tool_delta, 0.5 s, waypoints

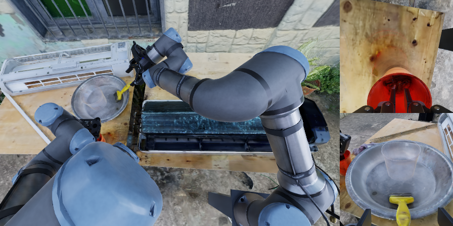R -241 643 493, -77 56 -29, -35 0 93, 87. L -405 731 200, -2 100 0, 12 0 -99, 15. Camera 761, -4 91 42, 100 5 0

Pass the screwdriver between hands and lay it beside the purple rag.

R500500500500500500501 L498500454500500500540
